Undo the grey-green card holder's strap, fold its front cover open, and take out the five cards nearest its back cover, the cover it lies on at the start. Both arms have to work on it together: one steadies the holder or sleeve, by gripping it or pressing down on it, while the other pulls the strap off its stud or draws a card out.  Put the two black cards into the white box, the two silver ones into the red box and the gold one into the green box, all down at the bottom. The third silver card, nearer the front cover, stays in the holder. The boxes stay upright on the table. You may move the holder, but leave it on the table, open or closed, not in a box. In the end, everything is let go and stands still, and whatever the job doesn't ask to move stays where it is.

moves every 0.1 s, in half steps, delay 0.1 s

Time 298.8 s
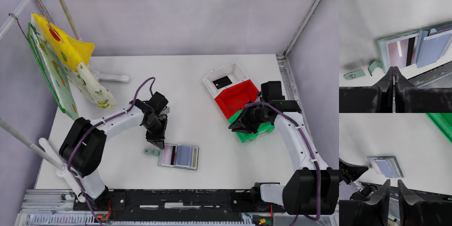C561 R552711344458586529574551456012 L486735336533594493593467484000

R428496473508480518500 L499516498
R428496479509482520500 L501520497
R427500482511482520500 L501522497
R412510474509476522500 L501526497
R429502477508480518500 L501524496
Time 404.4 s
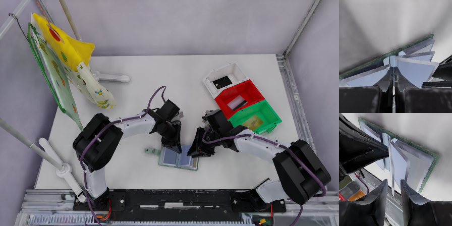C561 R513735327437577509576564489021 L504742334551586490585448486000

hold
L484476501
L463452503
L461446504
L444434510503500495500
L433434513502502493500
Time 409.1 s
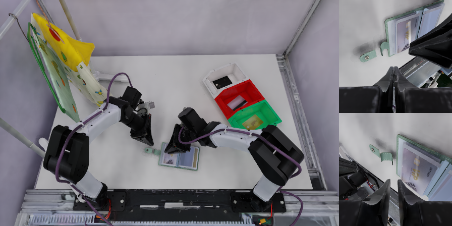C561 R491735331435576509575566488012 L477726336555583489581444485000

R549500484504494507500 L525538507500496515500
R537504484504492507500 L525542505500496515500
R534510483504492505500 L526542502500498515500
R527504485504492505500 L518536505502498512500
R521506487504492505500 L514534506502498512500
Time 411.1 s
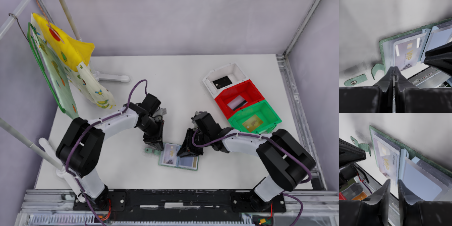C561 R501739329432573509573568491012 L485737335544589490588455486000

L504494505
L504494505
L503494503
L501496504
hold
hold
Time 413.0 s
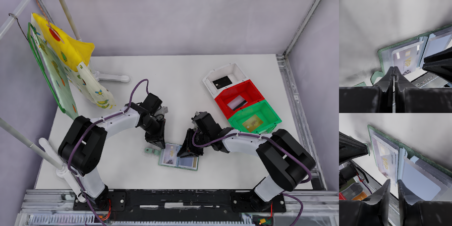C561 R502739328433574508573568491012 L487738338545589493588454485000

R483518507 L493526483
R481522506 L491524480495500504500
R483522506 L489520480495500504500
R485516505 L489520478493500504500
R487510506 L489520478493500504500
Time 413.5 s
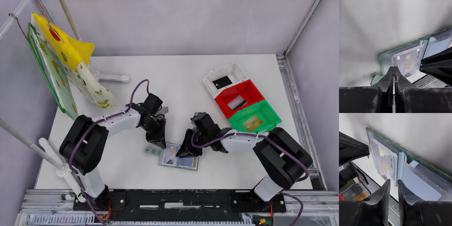C561 R501740329433574509573568491012 L487739338545589493588454485000

R489508506 L489520478493500504500
R489510504 L489516480495500504500
R490508503 L494510487
R492506502 L499504496
R497500503
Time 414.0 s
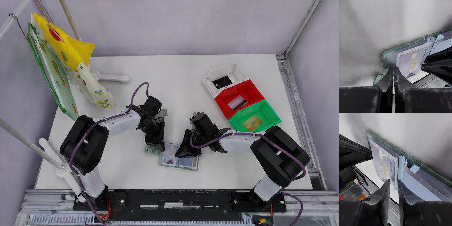C561 R499742329433574509573568491012 L486742336544589491588455486000

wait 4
L500490500
L502480499
L504480499
L506480498
L506480498
L506480498
L506486498
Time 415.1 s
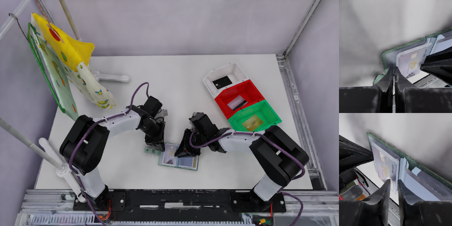C561 R499742329433573509573568491012 L486742336544590491589456486000

L506490498
L506494498
L506498498
L506502498
L506508498
R499500498499500503500 L506506498
R499496498499500504500 L504506499
R497494499500500506500 L506506498
R497492499501500508500 L506506498
R497490499501500516500 L506506498
R497488499503500522500 L504506499
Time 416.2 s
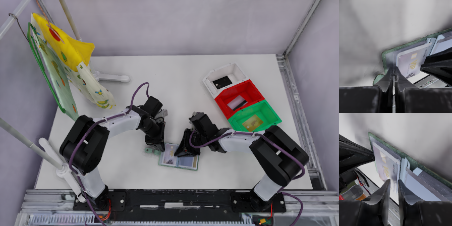C561 R499741330432573510572569491012 L486742336543590491589456486000

R498488494503500528500 L506506498
R497482497504498532500 L506506498
R496482499504498526500 L504506499
R494484500504498520500 L504506499
R494488500502498514500 L504506499
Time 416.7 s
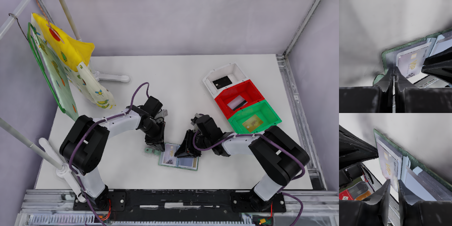C561 R498740329424564511564576491012 L486742336543590491589456486000

R496490499501498510500 L504506499
R499494498501498508500 L504506499
R501496496500500506500 L504506499
R501500496 L504506499
R503502495 L504506499
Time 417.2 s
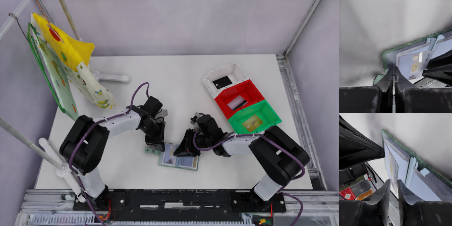C561 R497739330421561511560579493012 L486742336543590491589456486000

L504506499
L504506499
L504506499
L504506499
L504506499
L504506499
L504506499
L504506499
R500498500501500504500 L504506499
R500494500501500508500 L504506499
R500488500502500514500 L504506499
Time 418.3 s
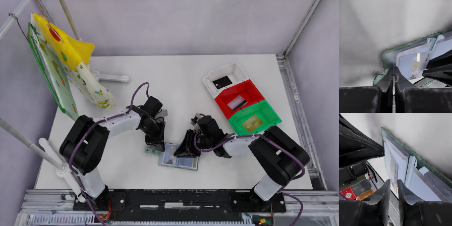C561 R498739329420560511559580492012 L486742336543590491589456486000

R497482503504500518500 L504506499
R495484504505498515495 L504506499
R494486506504498511495 L504506499
R491490505504498507495 L504506499
R493494504504498505495 L504506499
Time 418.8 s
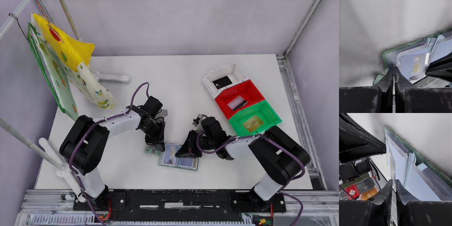C561 R498738329417555511554584492005 L486742336543590491589456486000

R495498504 L504506499
R497500503 L504506499
R497500503 L504506499
R497502503 L504506499
R499502503501500502508 L504506499
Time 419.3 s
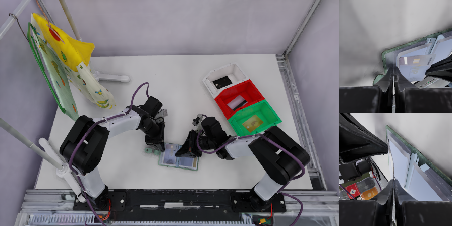C561 R498738329417554512553584493001 L486742336543590491589456486000

R499504503 L504506499
R499502503 L504506499
L504506499
R503502501 L504506499
R504500501 L504506499
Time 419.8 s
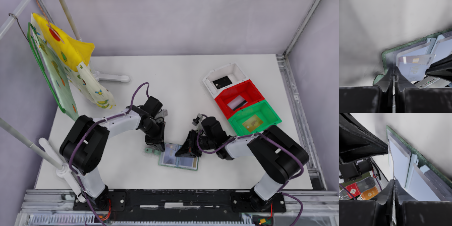C561 R498738329416553511553585493001 L486742336543590491589456486000

R506500500 L504506499
R508498499 L504506499
R508498499 L504506499
R510496499 L504506499
R510494499 L504506499
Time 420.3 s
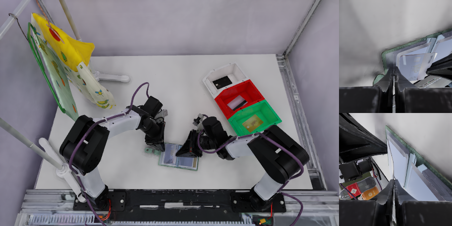C561 R499738329416553511552585492001 L486742336543590491589456486000

R512494498 L504506499
R511492496 L504506499
R513492496 L504506499
R511492494 L504506499
R507492496 L504506499
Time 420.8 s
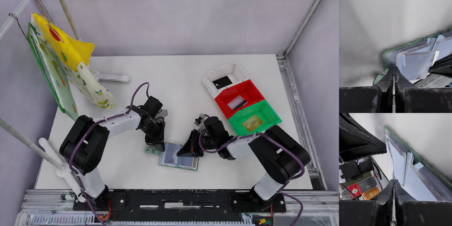C561 R500738329416553512552585491001 L486742336543590491589456486000

R505492496 L504506499
R505492496 L504506499
R505494496 L504506499
R503494497 L504506499
R501496497 L504506499
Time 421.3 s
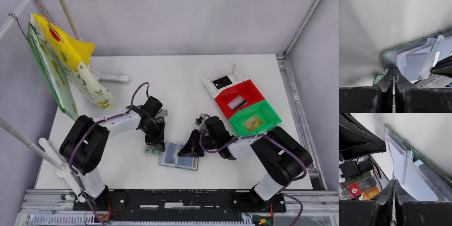C561 R501737329416553512552585492001 L486742336543590491589456486000

L504506499
L504506499
L504506499
L504506499
L504506499
L504506499
R507496502503500501505 L504506499
R515494500 L504506499
R522490497 L504506499
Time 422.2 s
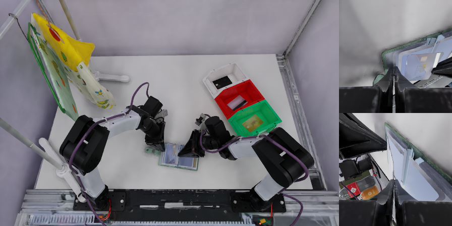C561 R501737329416553512553585493001 L486742336543590491589456486000

R528486495 L504506499
R535482493 L504506499
R541480489 L504506499
R530488488 L504506499
R527484485496496499500 L504506499
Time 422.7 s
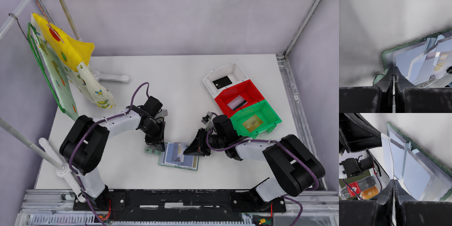C561 R507733329416552515552585494001 L486742336543590491589456486000

R525480481494494500500 L504506499
R528470483494496500500 L504506499
R529462486496496499500 L504506499
R517472488496494499500 L504506499
R508486491493494498500 L504506499
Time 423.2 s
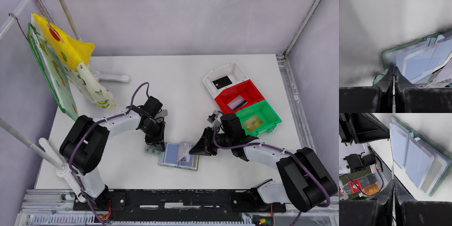C561 R513728328416552515552585494001 L486742336543590491589456486000

R501494496494496500500 L504506499
R497496499496496499500 L504506499
R497496503 L504506499
R497494503 L504506499
R496494506 L504506499
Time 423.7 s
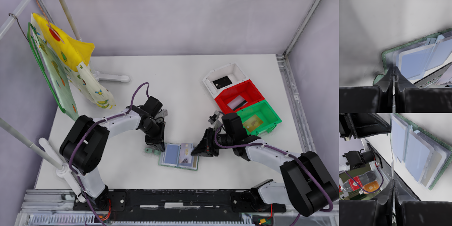C561 R513727326416553512553585494001 L486742336543590491589456486000

R497498505 L504506499
L504506499
R500504500 L504506499
L504506499
L504506499
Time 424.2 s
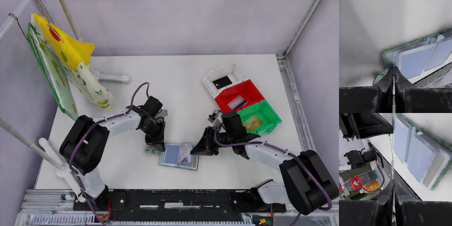C561 R513726327416553511553585494001 L486742336543590491589456486000

L504506499
R507474508496508495490 L504496499
R514446517493516490500 L502488499
R523420524491522484500 L500478500
R521434519493520485500 L502478499
R531446519488524481500 L500470500
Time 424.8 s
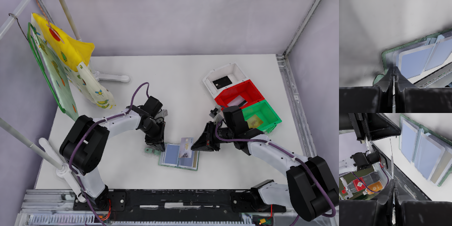C561 R514717330417554515554584492001 L486742336543590491589456486000

R540464521477526476500 L497460499
R548456533474530473500 L497452499
R553452548479532473500 L494446500499502492514
R559468552478530471500 L490440509500500481512
R565490553474530471500 L490438514500500475511
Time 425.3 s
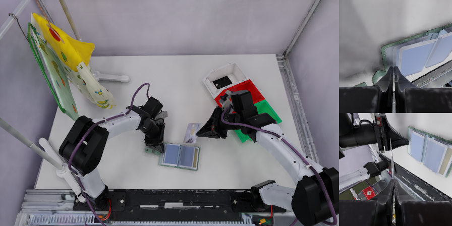C561 R520703339425562523559578481000 L486741334543590489589456487006

R550508532477522476500 L490446514501500477500
R550508532482518476500 L485454507499502477500
R552506538484518476500 L485458499498504473500
R561498558486520475500 L482456497497504472500
R551502547489516480500 L485460500498502475500
